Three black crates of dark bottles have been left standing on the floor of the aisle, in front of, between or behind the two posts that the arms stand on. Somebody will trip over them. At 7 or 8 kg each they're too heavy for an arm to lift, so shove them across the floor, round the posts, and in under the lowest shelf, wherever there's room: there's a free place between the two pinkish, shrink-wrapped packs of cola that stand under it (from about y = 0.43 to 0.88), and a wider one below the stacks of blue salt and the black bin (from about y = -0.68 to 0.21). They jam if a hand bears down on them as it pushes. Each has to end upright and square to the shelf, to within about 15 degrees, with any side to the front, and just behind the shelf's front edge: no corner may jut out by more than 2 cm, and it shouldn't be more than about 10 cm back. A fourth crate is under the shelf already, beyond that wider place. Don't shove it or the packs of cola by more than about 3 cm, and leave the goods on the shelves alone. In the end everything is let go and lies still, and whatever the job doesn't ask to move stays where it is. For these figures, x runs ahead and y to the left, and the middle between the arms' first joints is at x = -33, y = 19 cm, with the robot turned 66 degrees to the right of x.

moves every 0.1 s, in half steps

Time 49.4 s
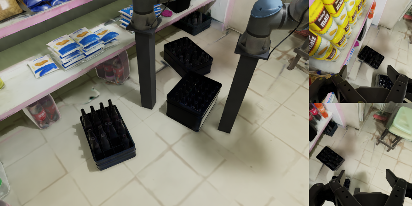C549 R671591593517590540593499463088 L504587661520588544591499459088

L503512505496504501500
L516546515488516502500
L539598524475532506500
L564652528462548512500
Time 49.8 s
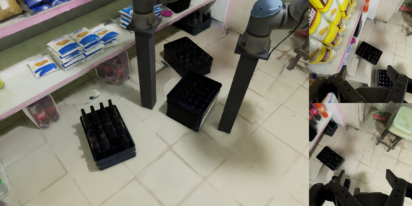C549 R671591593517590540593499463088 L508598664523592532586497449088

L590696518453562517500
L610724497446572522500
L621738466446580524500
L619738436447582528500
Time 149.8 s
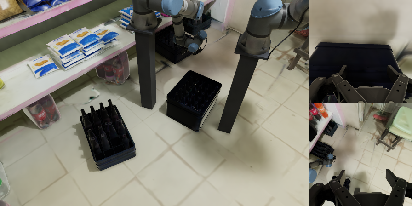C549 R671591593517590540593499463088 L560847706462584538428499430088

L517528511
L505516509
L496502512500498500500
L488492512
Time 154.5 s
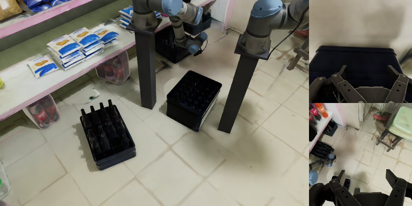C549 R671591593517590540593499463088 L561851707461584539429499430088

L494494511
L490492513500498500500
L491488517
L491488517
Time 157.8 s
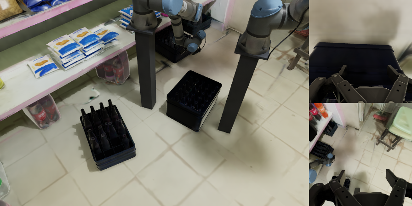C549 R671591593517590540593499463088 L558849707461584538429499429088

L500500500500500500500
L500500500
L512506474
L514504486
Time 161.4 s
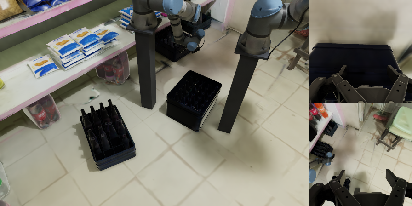C549 R671591593517590540593499463088 L556849712461585536430498428088

L502502486
L508504487
L507504493
L507502497
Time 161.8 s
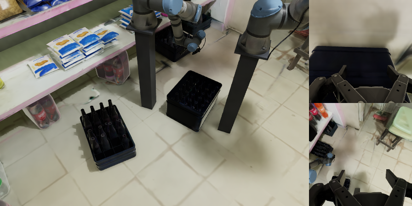C549 R671591593517590540593499463088 L557850709461585537430499428088

L497498504
L493494509504500501500
L490490515
L489488519502498500500
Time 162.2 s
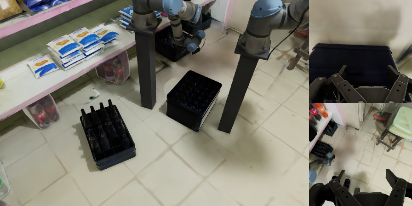C549 R671591593517590540593499463088 L556849711461584538430500428088

L488492514
L489490517
L489488519502498500500
L486484524
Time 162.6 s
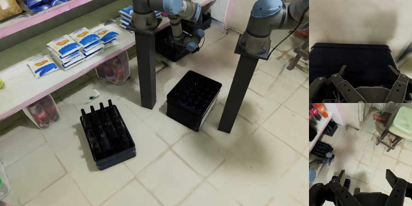C549 R671591593517590540593499463088 L555849711461584536430499428088

L486484524
L500500500500500500500
hold
L510506487
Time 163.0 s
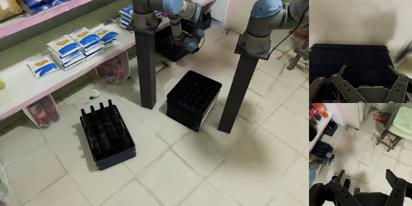C549 R671591593517590540593499463088 L555849711461585536430498428088

L509504493
L507504493
L507508505
L517512511504500499500
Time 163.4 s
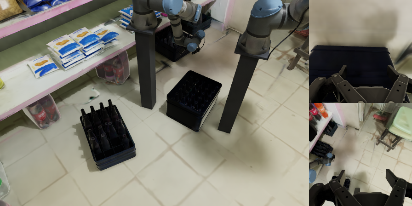C549 R671591593517590540593499463088 L557850711461584537430499428088

L516512513
L503504509
L492496511
L488490512500498500500
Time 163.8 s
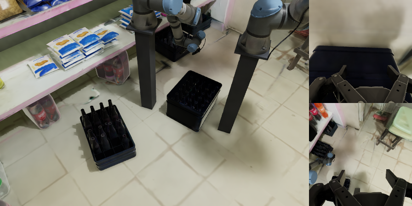C549 R671591593517590540593499463088 L557851712461584538430500428088

L491486517
L493486519
L491488519500498500500
L489488521
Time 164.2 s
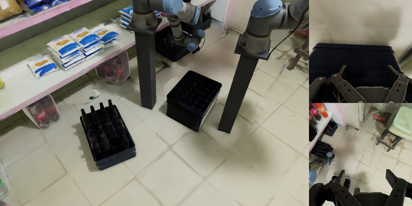C549 R671591593517590540593499463088 L556850713461584537430500428088

L500500500500500500500
L500500500
hold
L499504492
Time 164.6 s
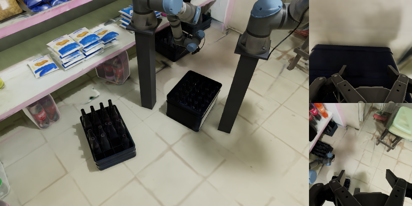C549 R671591593517590540593499463088 L556850712461584537431500428088

hold
L497496506
L492492511
L490490515
L491488519
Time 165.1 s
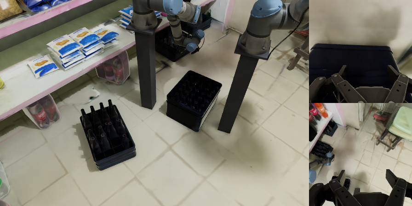C549 R671591593517590540593499463088 L555850712461584537430499428088

L489486521
L486484526502496500500
L500500500500500500500
L500500500
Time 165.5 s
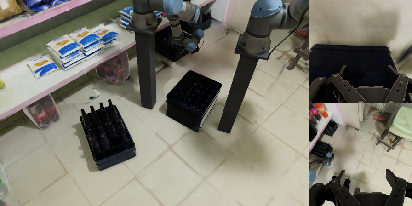C549 R671591593517590540593499463088 L555850712461585536430499428088

L509504493
L507502497
L505502497
hold
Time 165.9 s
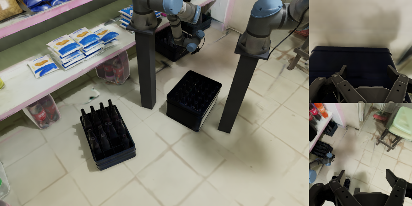C549 R671591593517590540593499463088 L556850711462585537430499429088

L495496505504498501500
L492492511506496501500
L490490515504496501500
L490492515
L490492515
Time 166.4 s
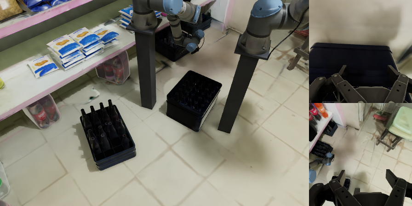C549 R671591593517590540593499463088 L555850712461584537431500428088

L487488520502498500500
L500500500500500500500
L500500500
L502512474
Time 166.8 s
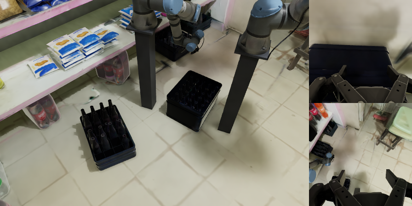C549 R671591593517590540593499463088 L554850711461584537431499428088

L509506493
L514506500
L520504515
L520504515
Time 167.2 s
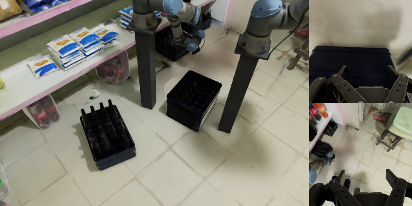C549 R671591593517590540593499463088 L557850712461584537431500428088

L506500511
L495496509
L490492513
L491488519502498500500
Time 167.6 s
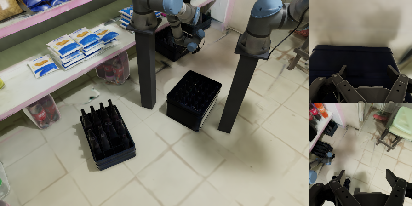C549 R671591593517590540593499463088 L556850714461584537431500428088

L491488517
L491488519
L489488519500498500500
L486486522
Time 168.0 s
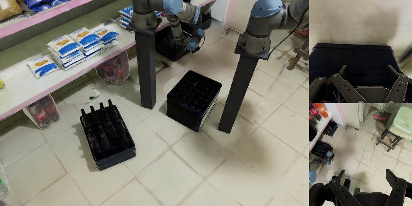C549 R671591593517590540593499463088 L556849714461584537431499428088

L484486522
L500500500500500500500
L500500500
hold
